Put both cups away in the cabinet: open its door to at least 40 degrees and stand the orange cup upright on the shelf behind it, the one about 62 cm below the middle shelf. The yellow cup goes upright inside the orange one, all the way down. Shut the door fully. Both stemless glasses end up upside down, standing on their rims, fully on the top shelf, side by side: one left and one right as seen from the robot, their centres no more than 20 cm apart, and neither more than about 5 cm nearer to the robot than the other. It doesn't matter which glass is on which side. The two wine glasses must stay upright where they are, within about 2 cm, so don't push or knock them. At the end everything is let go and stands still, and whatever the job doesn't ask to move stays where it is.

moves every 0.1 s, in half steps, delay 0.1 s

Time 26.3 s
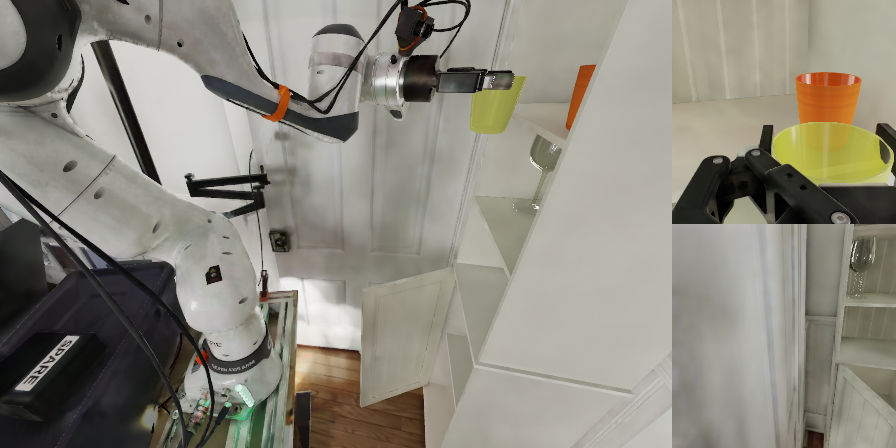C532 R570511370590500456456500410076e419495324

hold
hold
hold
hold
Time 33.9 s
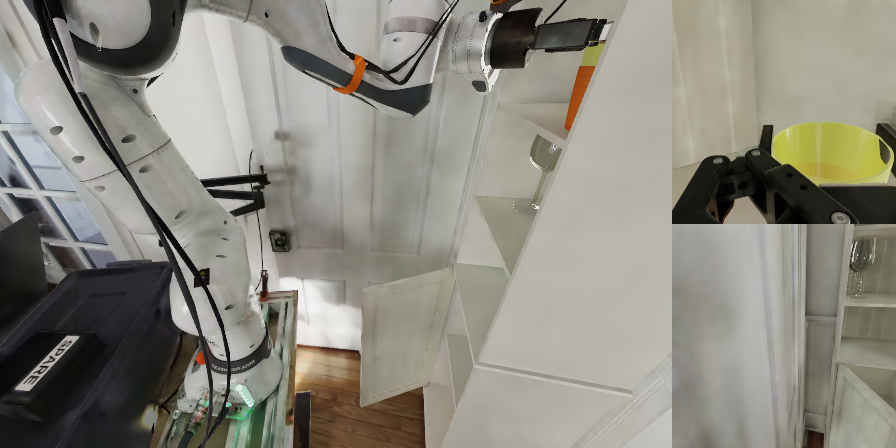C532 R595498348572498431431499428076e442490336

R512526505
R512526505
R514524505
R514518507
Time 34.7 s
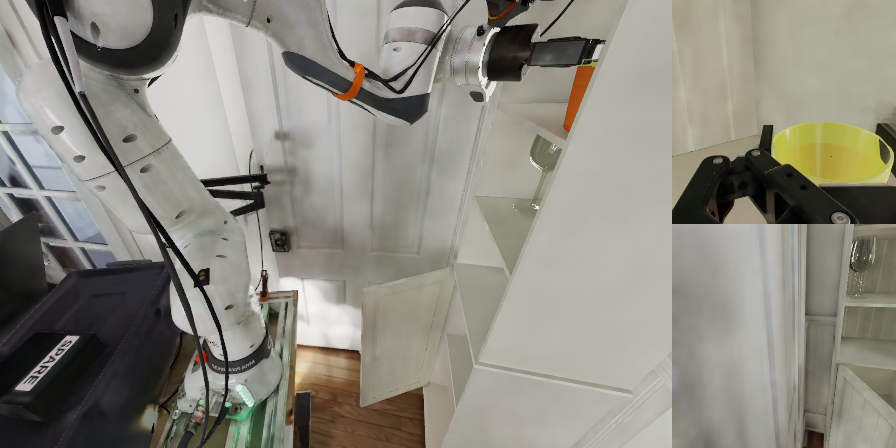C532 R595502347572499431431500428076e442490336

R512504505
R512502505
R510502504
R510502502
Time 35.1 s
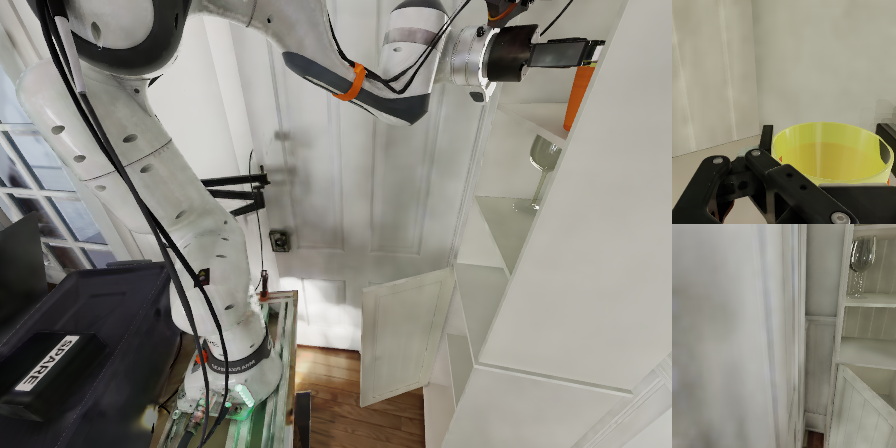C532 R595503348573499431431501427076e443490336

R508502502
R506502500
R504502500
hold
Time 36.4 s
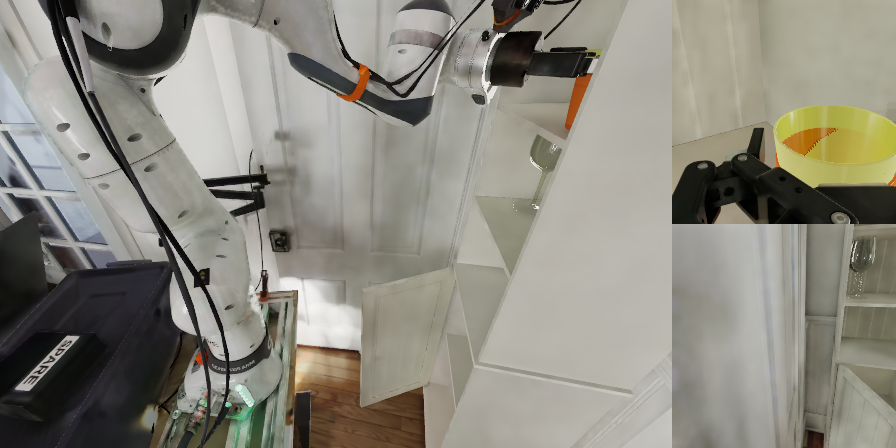C532 R598508348573509432432502427088e445490337

R492522504528500535500
R488522497528498537500
R490512496519498527500
R490502498509498516500
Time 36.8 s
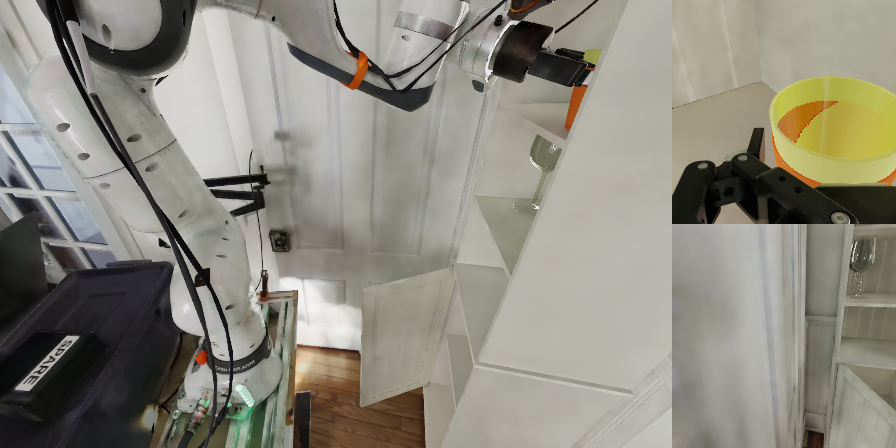C532 R598513347569531435431502428088e445490336

R488496503502498510500
R488498507500498508500
R488496507500498506460
R488496505500498506460
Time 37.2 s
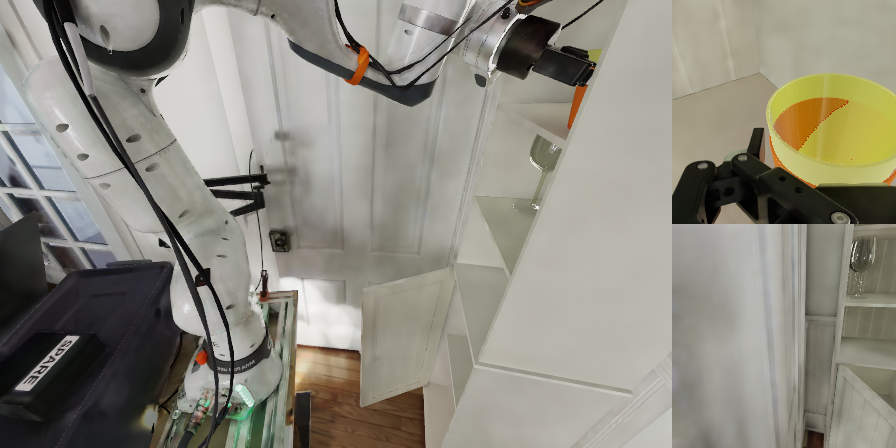C532 R597513348569532435431501427086e445490336

R490494502500500506460
R490494498500500504460
R468484508500500502460
R445474521500500500460
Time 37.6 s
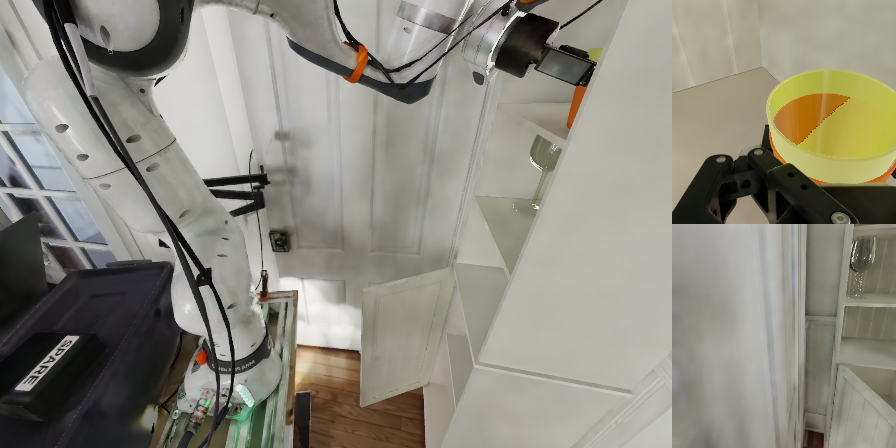C532 R597513349569534436432500426073e444490335

R424476536498496500460
R412484546498494500490
R406494548498492500490
R407498552498492498490
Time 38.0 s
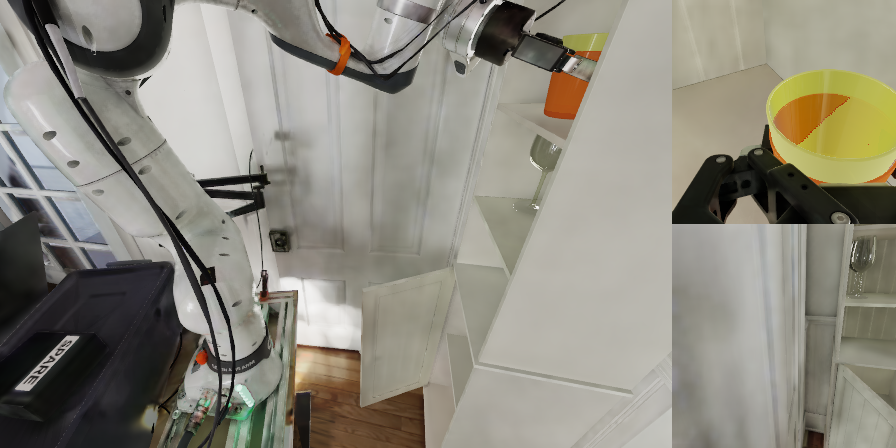C532 R586509357572535440436500423073e438491333

R413498554496490498490
R417496556496490498490
R438500537496494500490
R436506533498496500490
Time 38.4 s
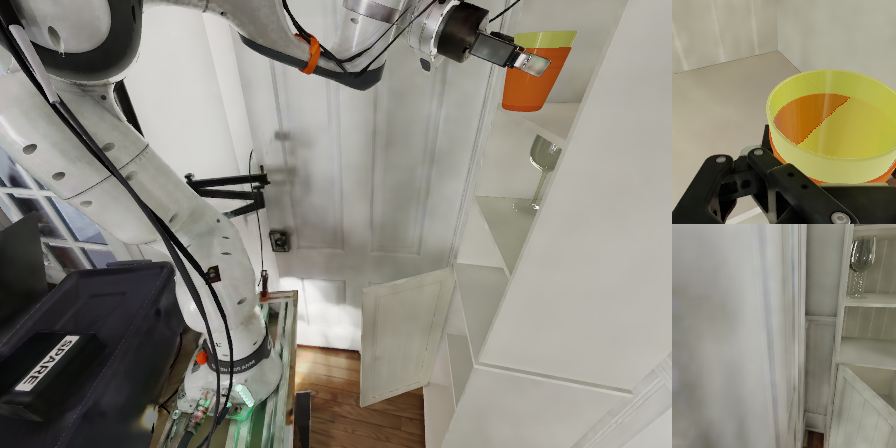C532 R577508366575535444440500420073e432491330

R432510533498494500490
R430532531498492498490
R431552525496490498490
R446576505496492496490
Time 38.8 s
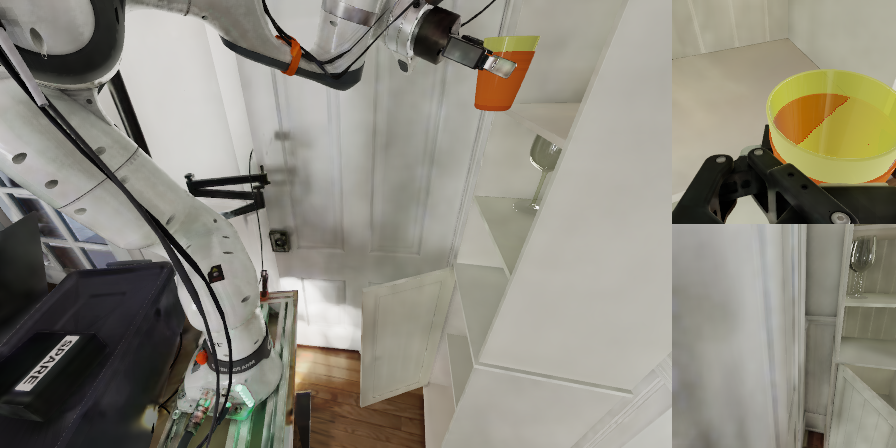C532 R569510373578536448445499417073e428492328

R462592490498494496490
R479598483500494494490
R489598479500492492490
R493596478500490492490
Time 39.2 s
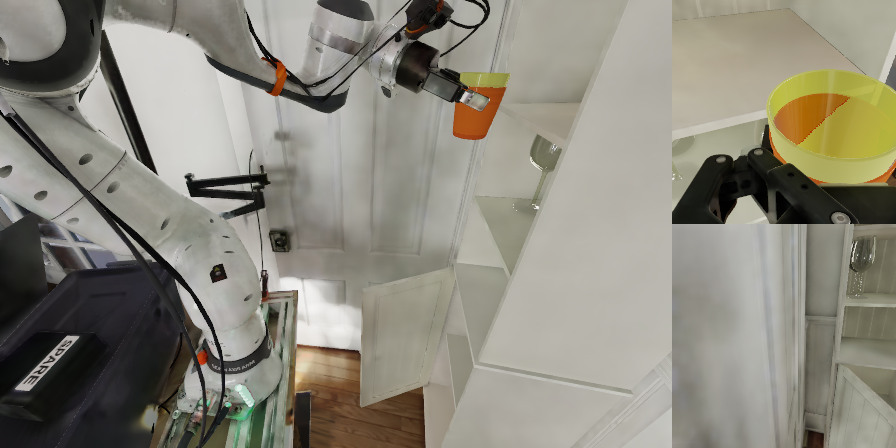C532 R565524372578537450447498415073e424494325

R495594476500490492490
R493592476500490492490e470510495
R493592478500492492490e472508497
R493590478500492490490
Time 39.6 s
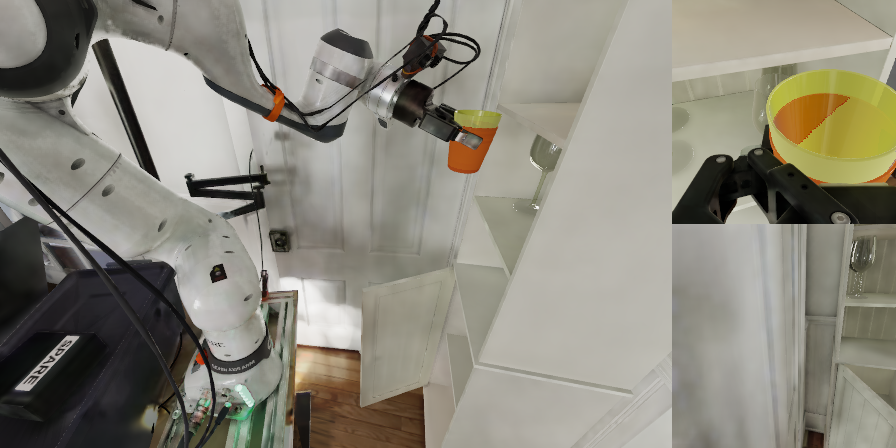C532 R564541370581537454451498413073e422494324

R495590476500492490490
R495592474500492492490
R497592474502492492490
R497592474502490492490
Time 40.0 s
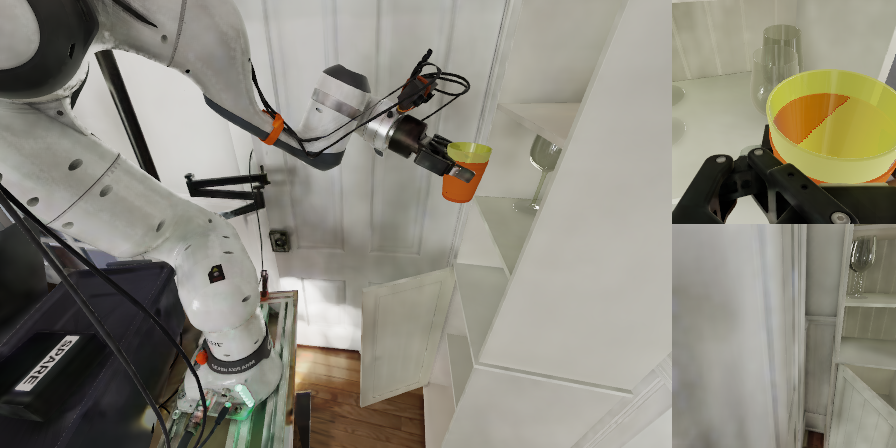C532 R563554368582536456454498411073e422494324

R499594476502490494490
R499594476502492494490
R501598478502492496490
R501600480502492496490
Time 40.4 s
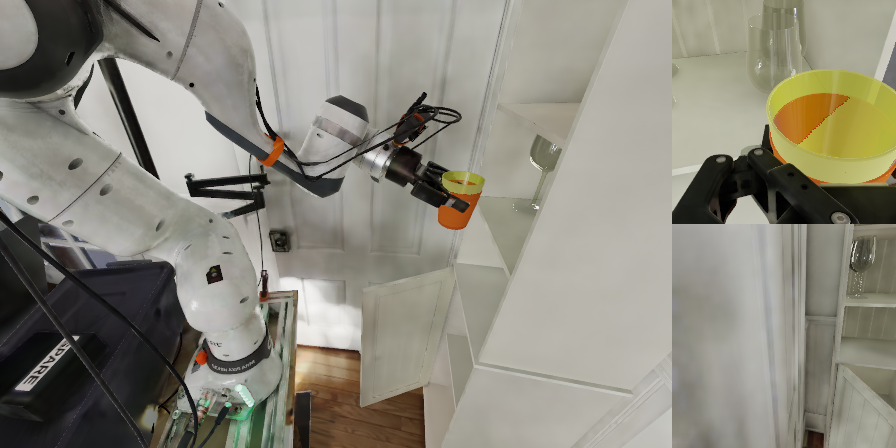C532 R563567366585535460458498409073e424494325

R503600480502492496490
R503602480502492496490
R503602480502490498490
R503602480502490498490
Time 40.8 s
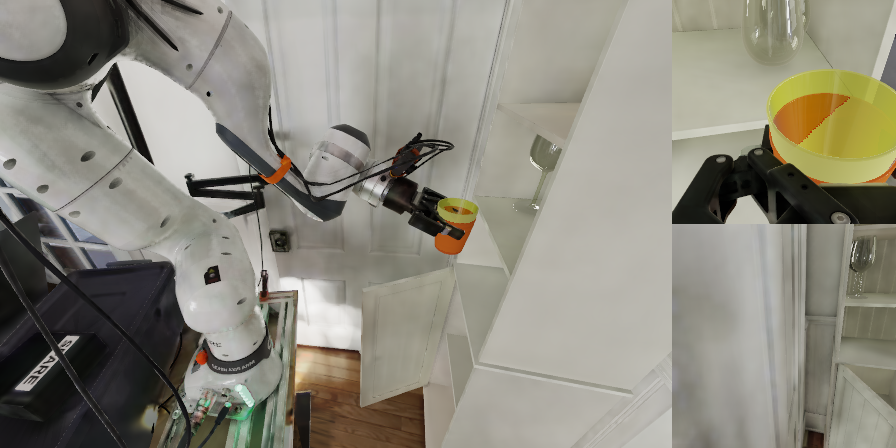C532 R562581364587534463461498408073e429492329

R503604480504490498490
R501606482504492498490
R501606482504492500490
R501604482504492500490
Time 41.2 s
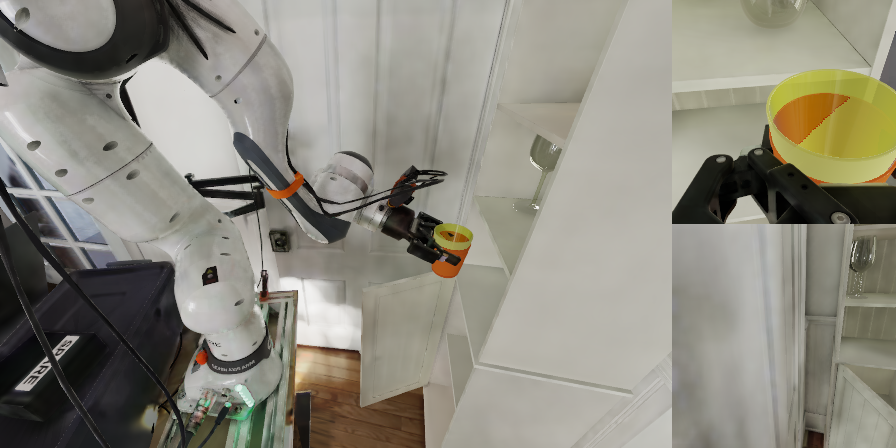C532 R562598362588534468466498406073e439491334

R503602478504492498490
R503600478502492496490
R501604478502494496490
R501606480502494498490
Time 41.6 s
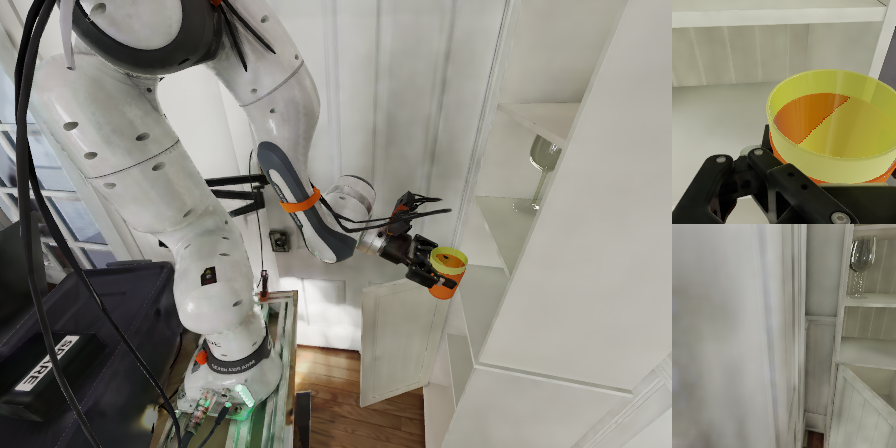C532 R562610359589534471469498405073e450491339

R501606482504492498490
R503606484504492498490
R505608484504492498490
R507608488506494498490
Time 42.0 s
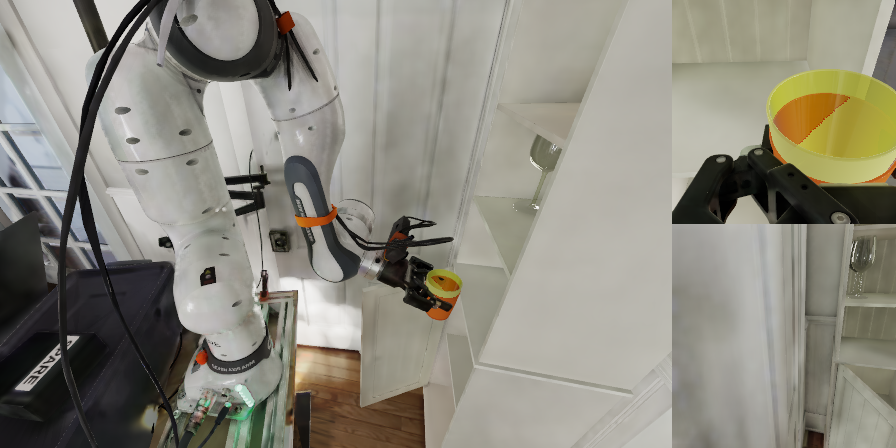C532 R561624357590533473473497404073e464494345

R508610492506494500490
R510612494506494500490
R510612494506494500490
R510614496508496500490
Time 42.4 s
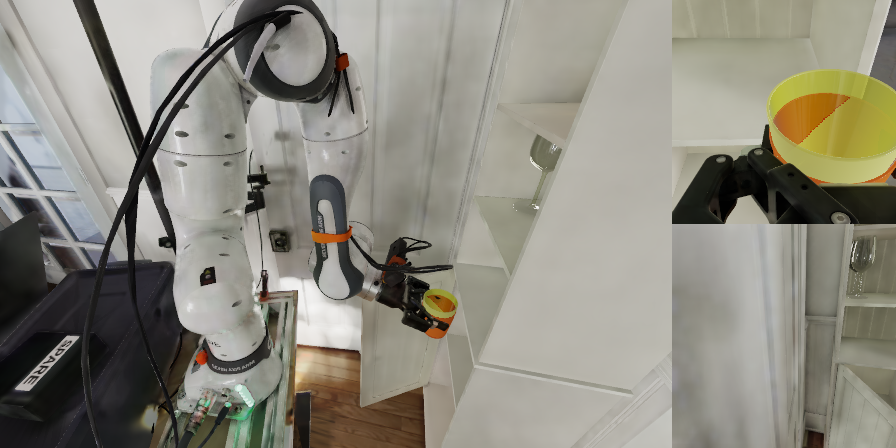C532 R561638355591533476475496403073e479501352

R508616496508496500490
R508616498508496500490
R508618500508498500490
R506618502510498500490
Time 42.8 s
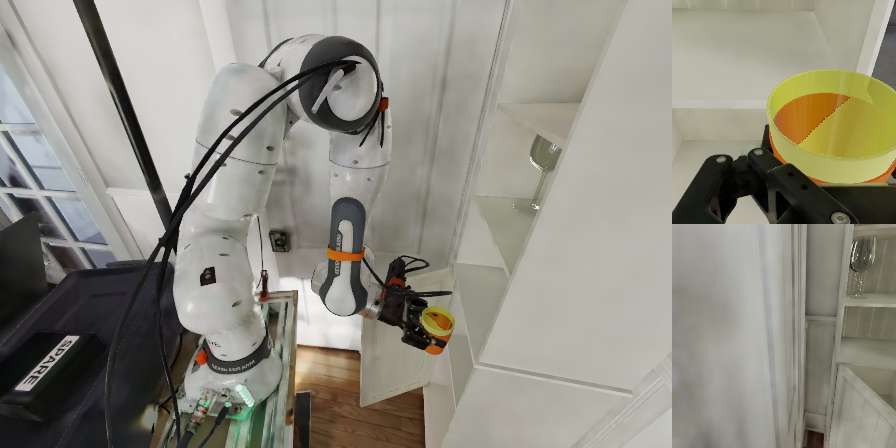C532 R562652354591533476476496403073e493512358

R506618504510498500490
R506618504510498498490
R504618504510498498490
R504618506510498500490
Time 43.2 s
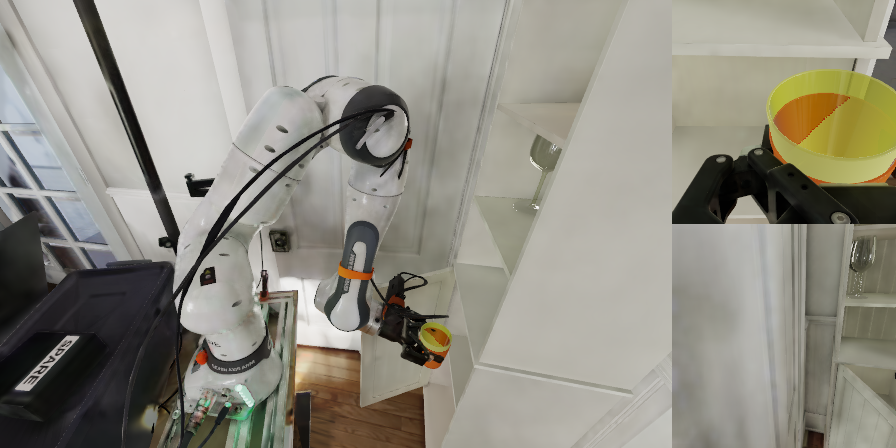C532 R563667353591533476476496403073e505525363

R502618508510498500490
R502610508510498500490
R502600510510498498490
R500586510510498498490
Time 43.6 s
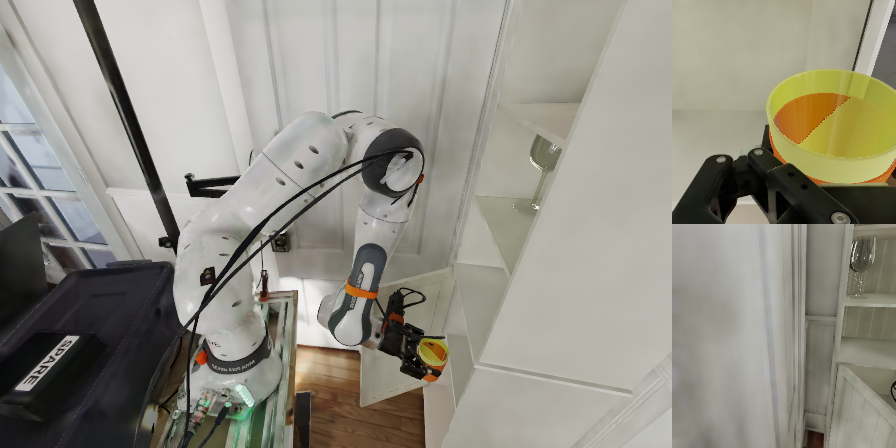C532 R563681353591533476476495403073e512539366

R498562510512498499490
R497552512512498499490
R495542512512498501490
R495538512512498501490
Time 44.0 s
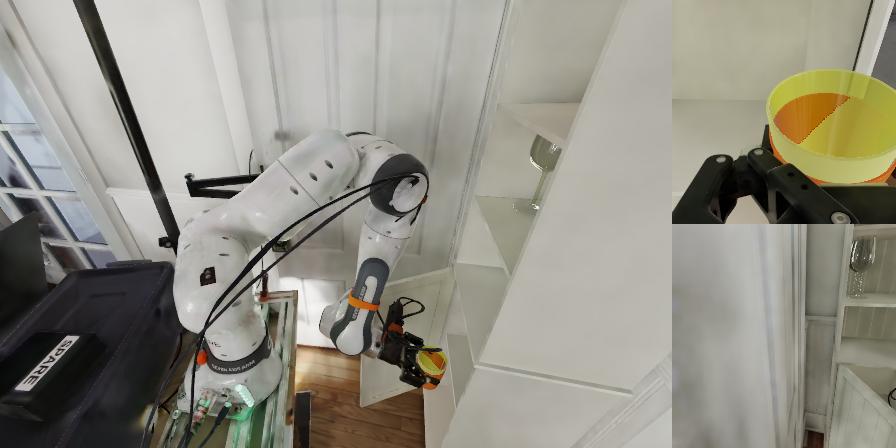C532 R564690353591533476476495403073e515548368

R493536512512496501490
R494534510512496501490
R492534510512498499490
R492532510512498499490
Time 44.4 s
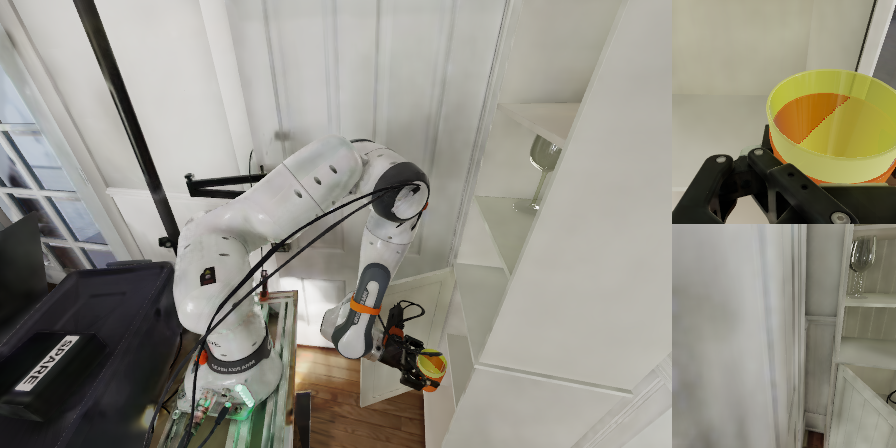C532 R564693353591533476476495403073e516551368

R491532512512498499490
R489528512510498500490
R489520512510498500490
R489514512510498500490
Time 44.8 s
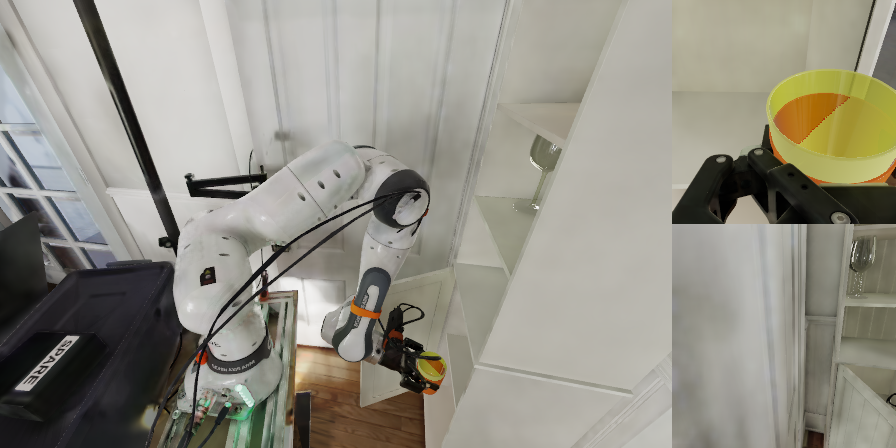C532 R564695353591533476476495403073e516554368

R489510512512498501490
R489510512510498500490
R489510512510498500490
R490508510510498500490
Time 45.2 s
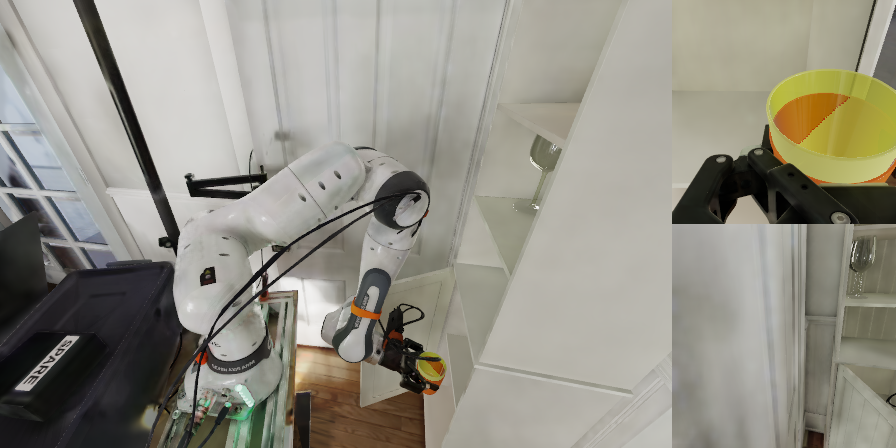C532 R564696353591533477477497403073e517554368

R492506508508498500490
R494502506
R496500502
R496498500
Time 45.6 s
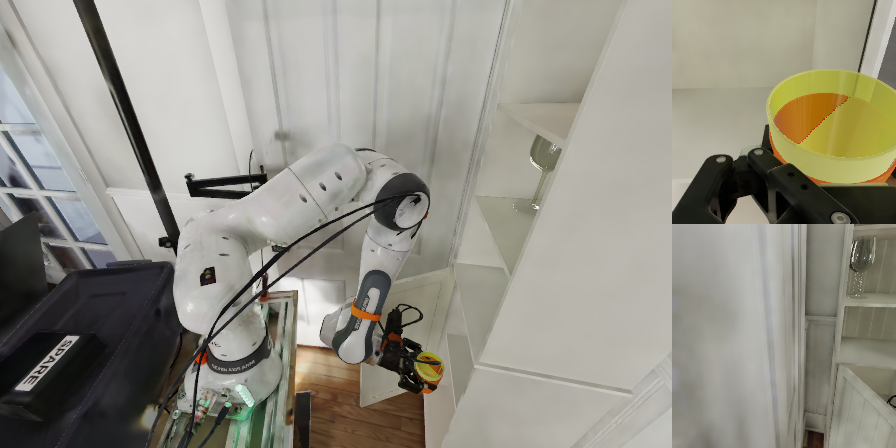C532 R564697354592534479477500403073e517555369

R498496498
R498496498
hold
hold
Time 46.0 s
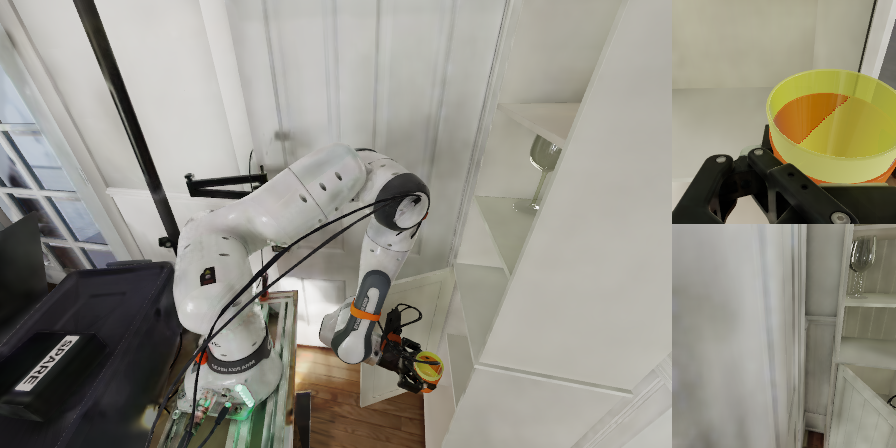C532 R563697354592534479477500403073e517555368

hold
hold
hold
hold
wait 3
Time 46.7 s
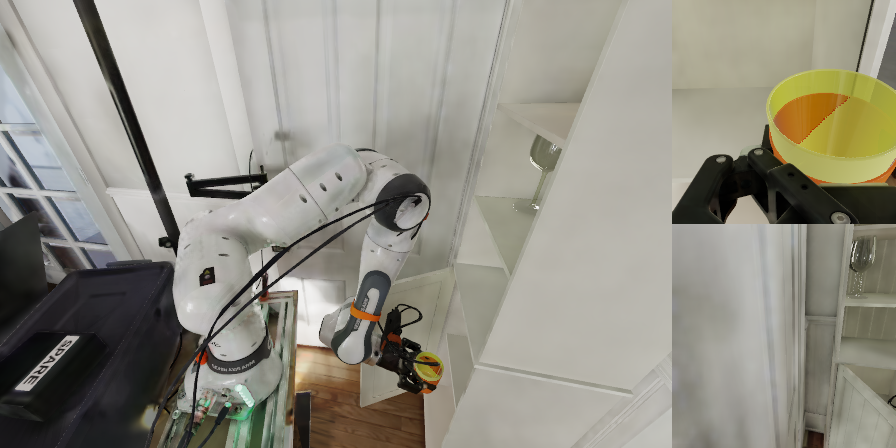C532 R563697354592534479477500403073e517555368

hold
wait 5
R520520503
R542536504
R562554505
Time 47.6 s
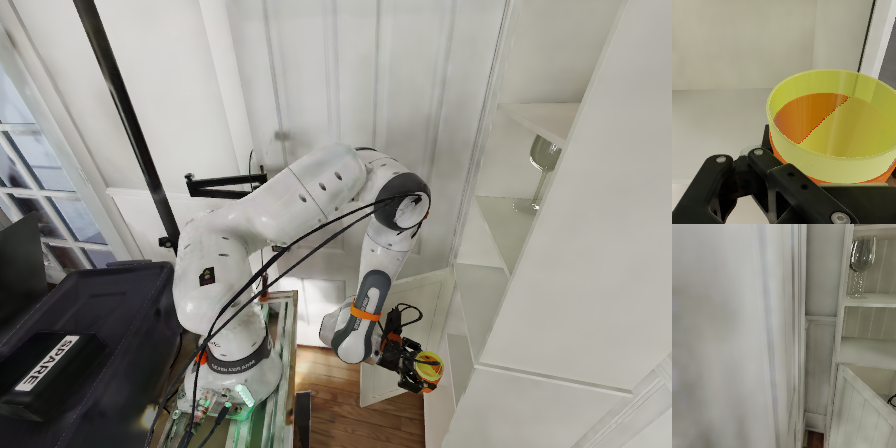C532 R566696355592533479478501403073e517556367

R574572503
R578586502
R578592502
R576596502
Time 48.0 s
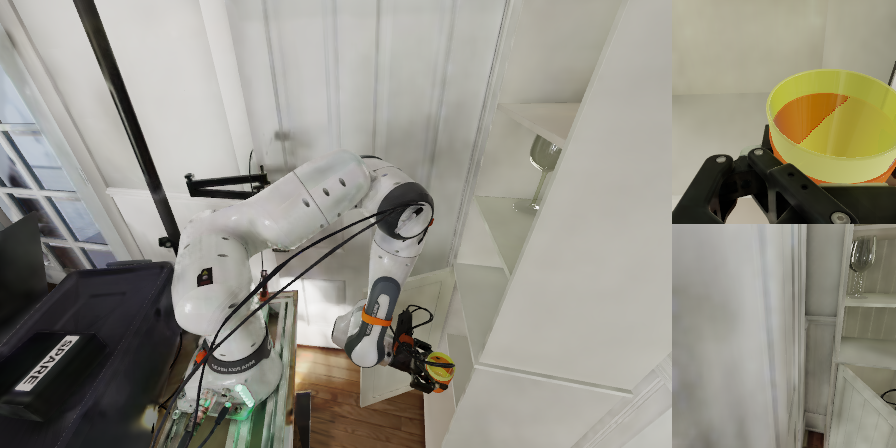C532 R575702356592533479477501403073e519560366

R576596504500500500490
R574598503e502600506
R574600503e498604508
R574602505
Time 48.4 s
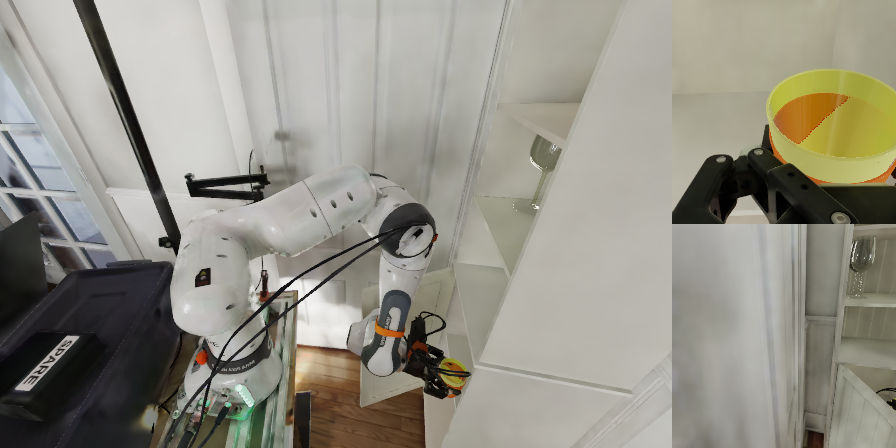C532 R586711356592533478476502403073e520570364

R574600507
R578594508
R582588504
R586578500
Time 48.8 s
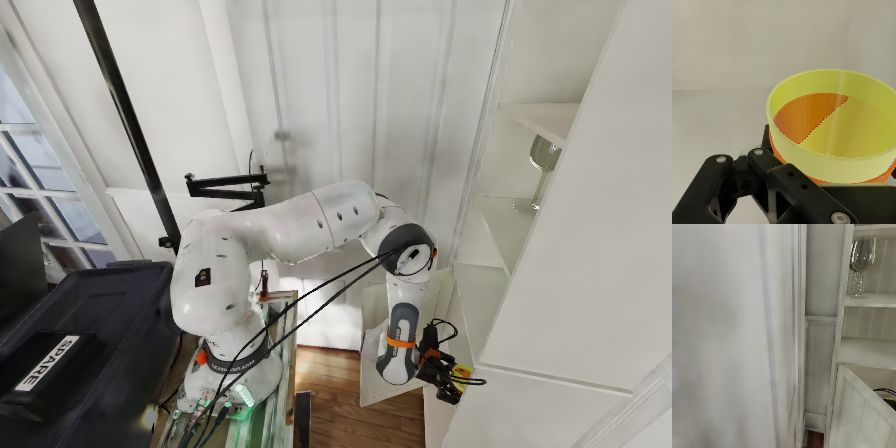C532 R598721357592533478477501403073e521581363

R590568498e489592487
R572576497e482598489
R554584499
R528576503
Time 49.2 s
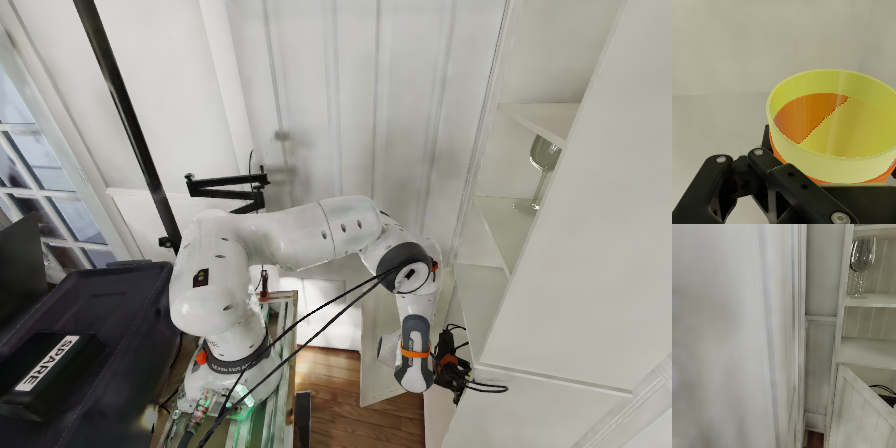C532 R609725355592533478477501403073e520588360

R510564504
R500550506
R500538506
R504522506500500500515
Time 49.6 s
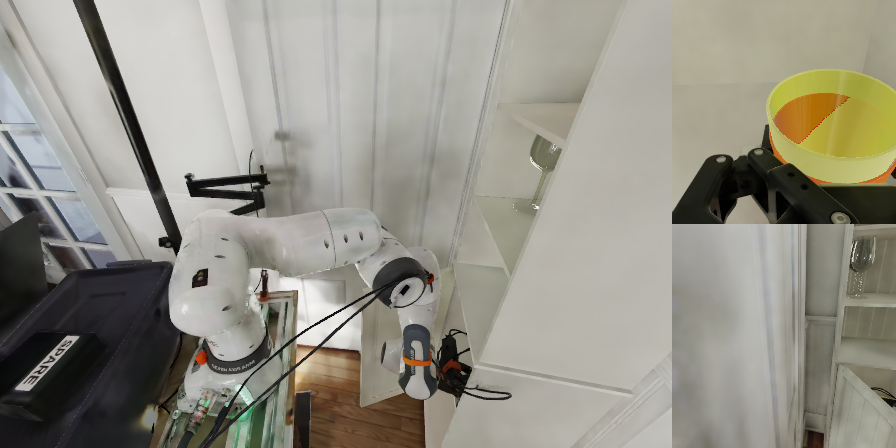C532 R611730355592532479477501403073e519594359

R498520506500500502515
R494514504500500502515
R494506504500500502510
R478484507
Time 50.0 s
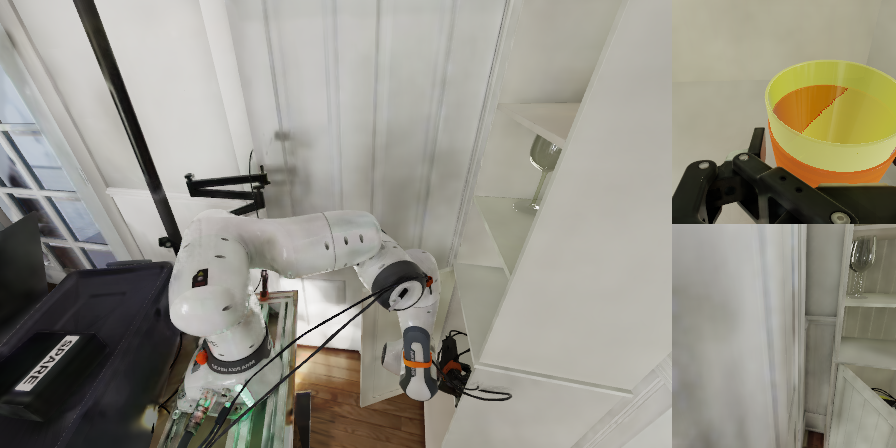C532 R610732355592533479477500403088e519595359

R461466512
R441452515
R427438517
R419426516
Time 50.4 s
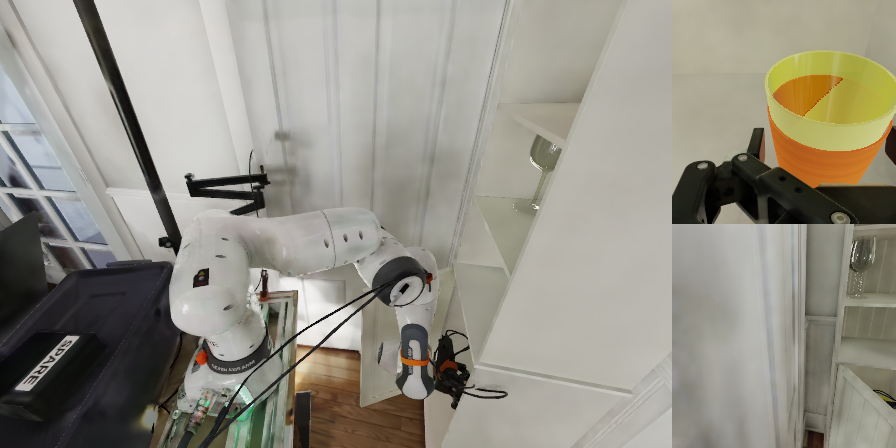C532 R605731356592534479478499402088e519592362

R415420512e495402554
R410422508e494404552
R406424504
R406422500
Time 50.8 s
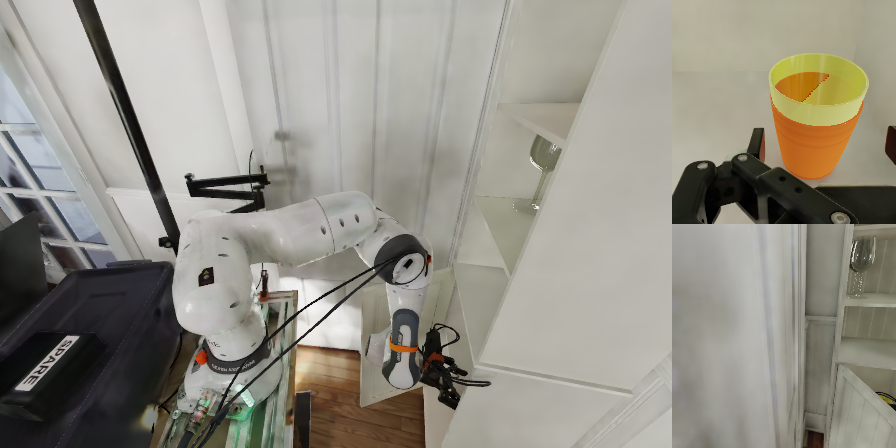C532 R593724358591535479478499402088e518583367

R408420496
R412416496502504498500
R414414496
R416406498
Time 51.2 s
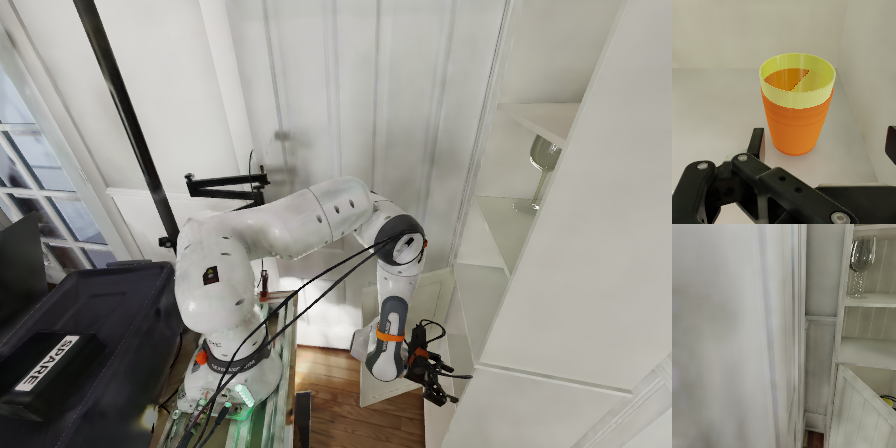C532 R582719357591535478478498403088e517575371

R416400498
R416376496
R418354494
R428344495
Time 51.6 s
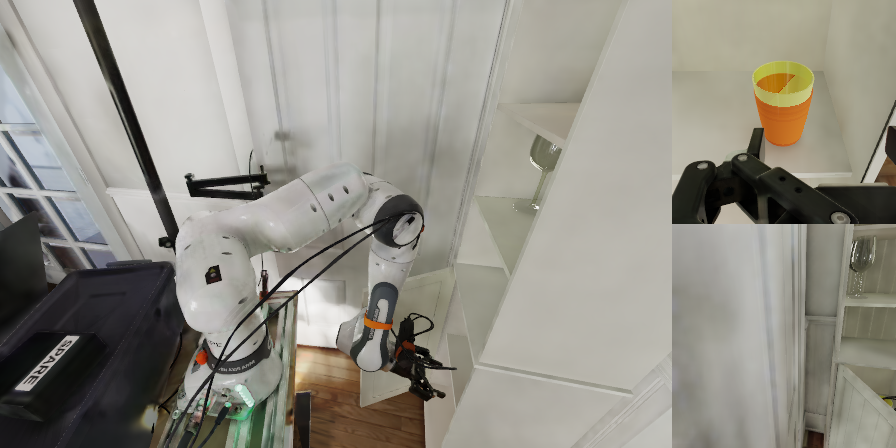C532 R571708357591535478477498403088e516564373

R438342495
R458376496e461384512
R472410497e467418510
R482440497
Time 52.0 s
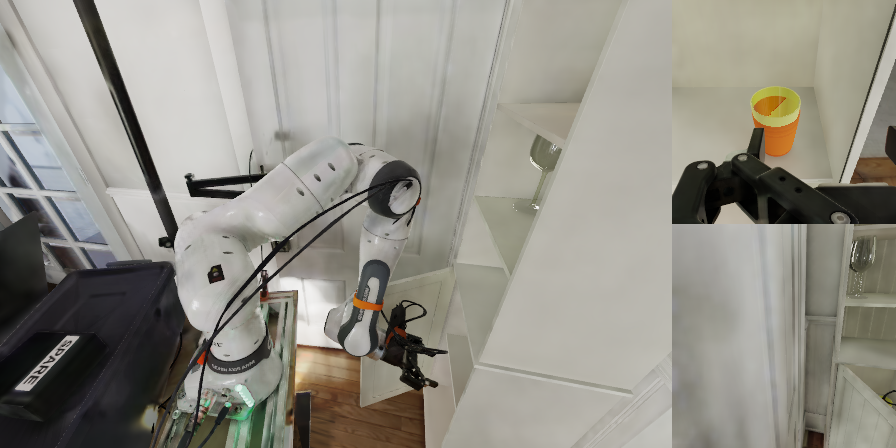C532 R565693357591536478477498403088e513551374

R488462497
R492470496
R496474498
R500480500
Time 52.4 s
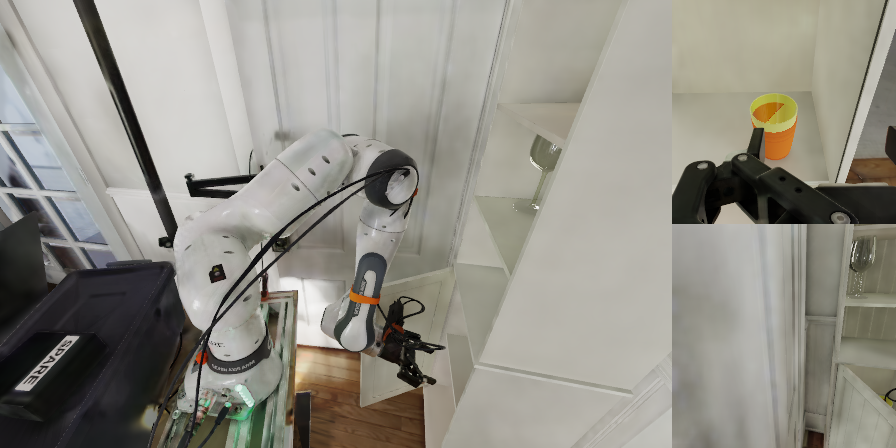C532 R564690356591535478476499403088e511547375

R500486502
R502494502
hold
hold
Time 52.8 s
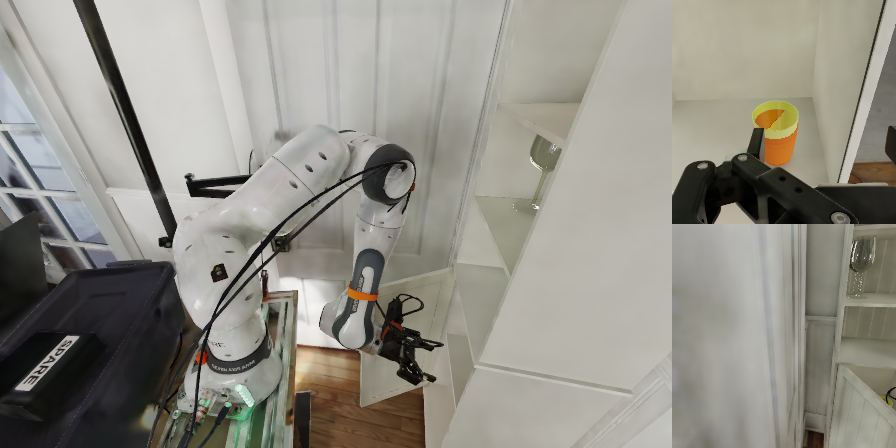C532 R564688356591534478477500403088e510546376

hold
hold
hold
hold
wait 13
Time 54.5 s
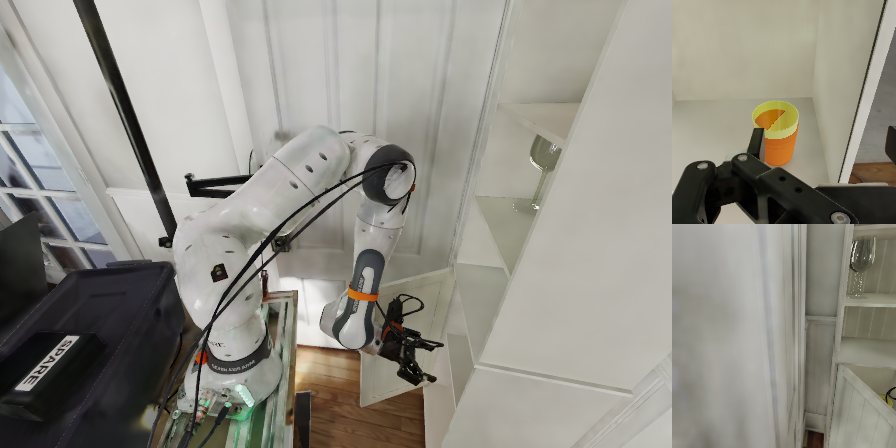C532 R564689356591534478477500403088e510546376

hold
hold
R498456502502502506460
R496412504503504512460
R492368506505508520460
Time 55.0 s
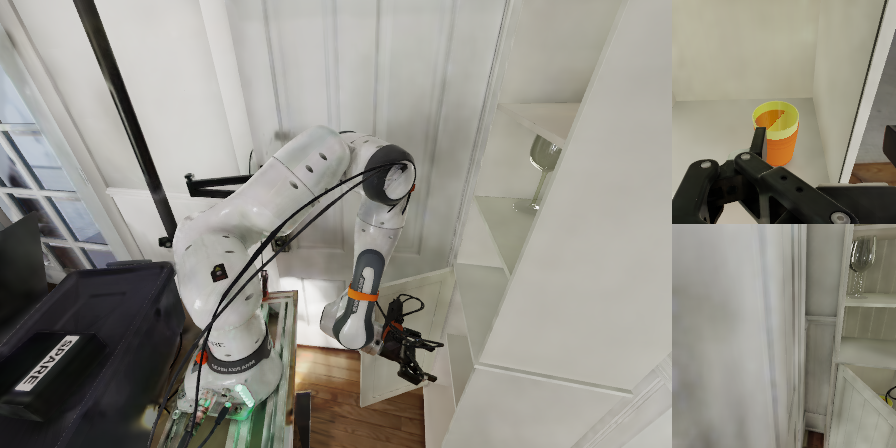C532 R564687357591534478476500403076e508542374

R488332507507510524460
R484358503505508520460
R478350503505508520460
R470350501505508522460
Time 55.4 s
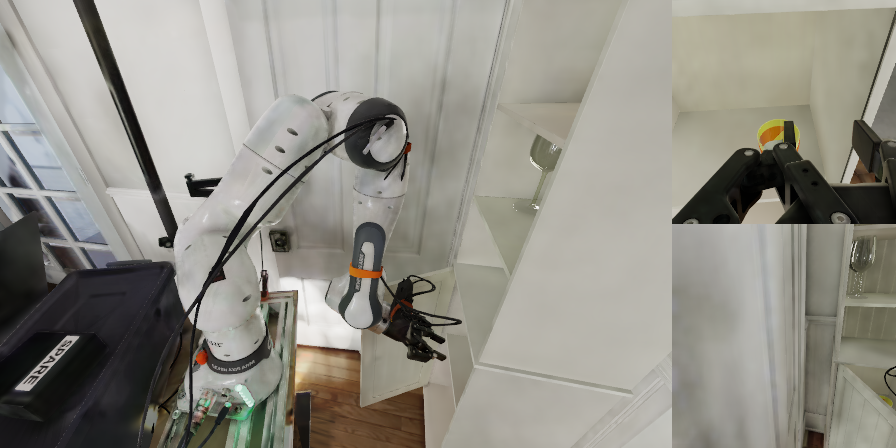C532 R566667358586544474471500404033e498520365

R463352516507508524462
R463350530509510524472
R457378552509510522481
R453410568509508518491
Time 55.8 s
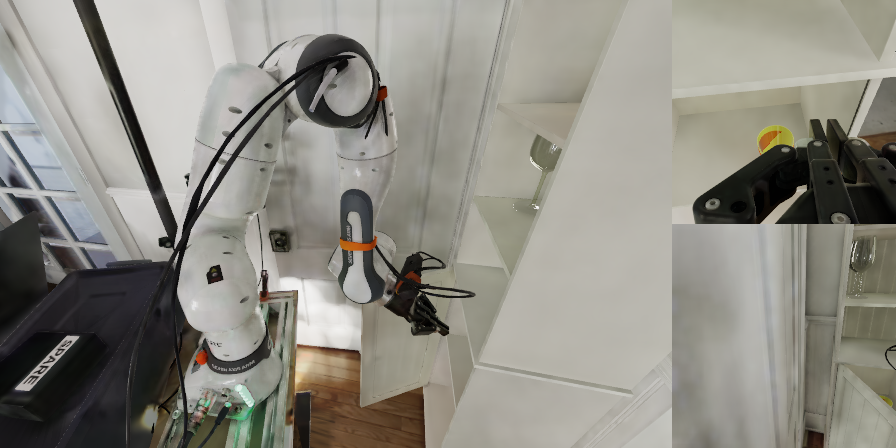C532 R564649363579553470464500407000e485505357

R450448580507508516500
R448476586505508514500
R452492592505508514500
R459496598505506514500
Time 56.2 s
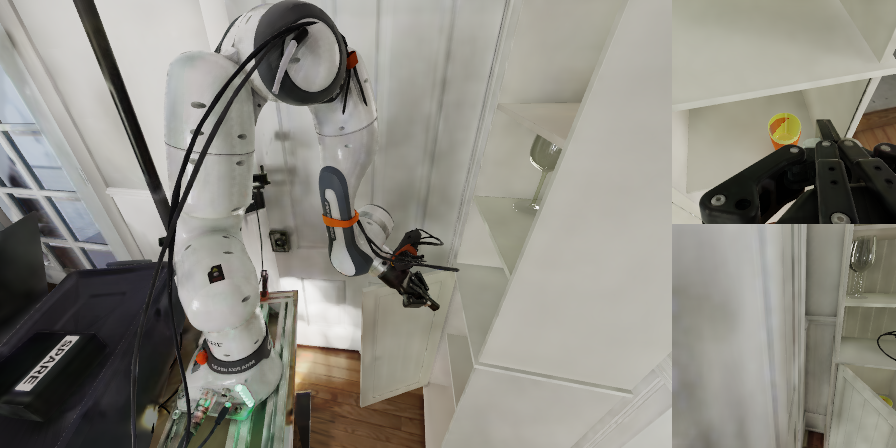C532 R558645373574558467458501409000e477500356

R465496598507506514500
R469498599507508512500
R469500599507508512500
R469504601505508514500
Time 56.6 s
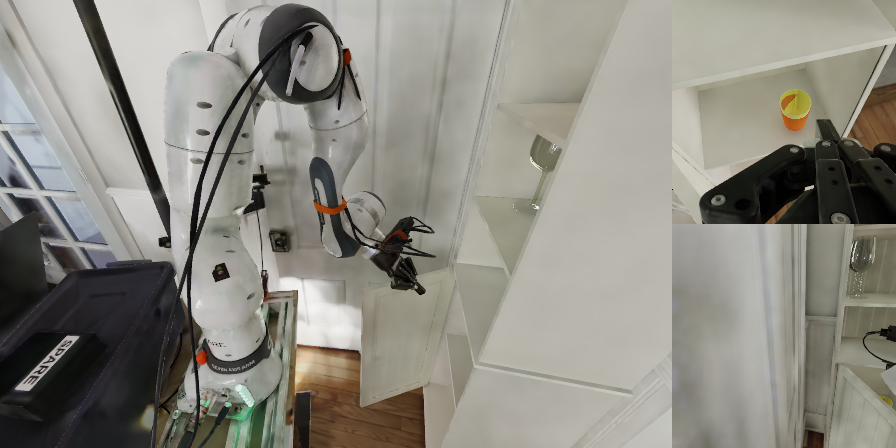C532 R552643388568564465453502412000e476501359

R471506601505508512500
R473506599503508512500
R473504597504510510500
R473504597502510510500
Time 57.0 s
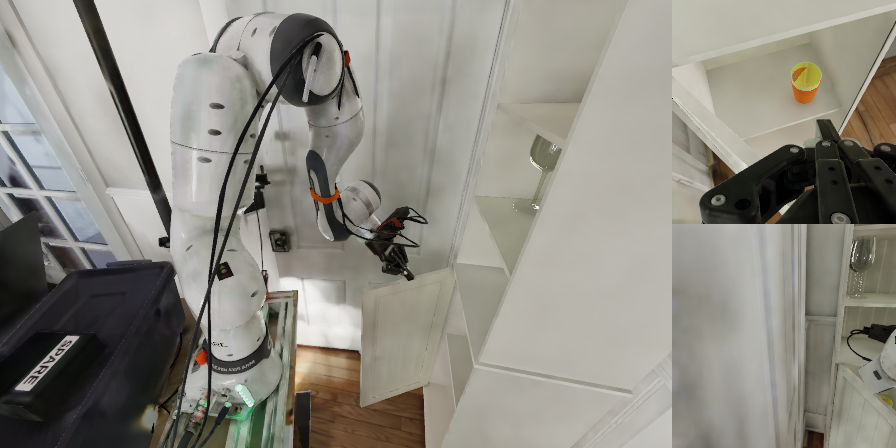C532 R549644400563569464448502414000e476502363

R473506597502510510500
R471510597502510510500
R476532583502508510500
R481554569500506508500
